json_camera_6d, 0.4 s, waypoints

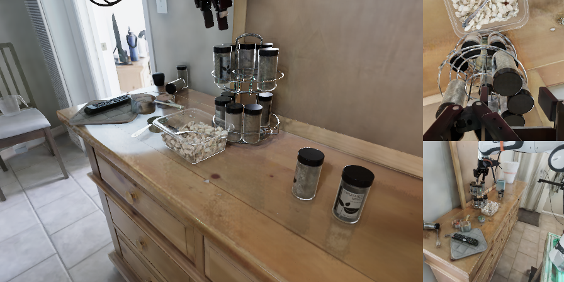R 10 -268 594, 18 82 54, -46 -42 78, 61. Camera 332, -2 -88 -48
{"arm": {"position": [0.010, -0.268, 0.594], "rotation": [-0.869, 0.393, -0.302, -0.461, -0.418, 0.783], "gripper": 0.061}}

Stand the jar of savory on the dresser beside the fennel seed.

{"arm": {"position": [0.026, -0.224, 0.626], "rotation": [-0.860, 0.414, -0.297, -0.469, -0.416, 0.779], "gripper": 0.060}}
